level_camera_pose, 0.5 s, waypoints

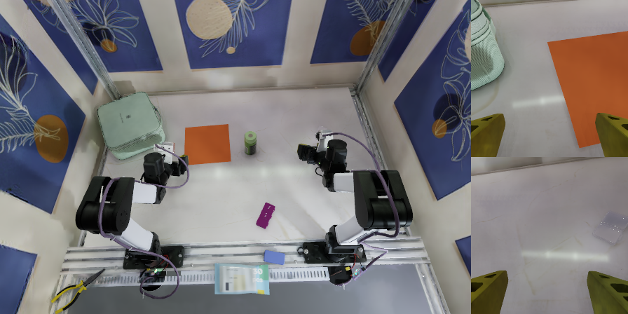R 259 860 553, -22 46 86, 97 18 15, 66. L -282 876 529, 11 47 87, 99 0 -13, 76. Camera 925, -3 86 51, 100 4 0
R565715388478546586597518515066 L430719382511547587599500487076

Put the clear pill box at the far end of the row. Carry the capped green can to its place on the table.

R573714403496586551596518477065 L467700385510580559598502481075
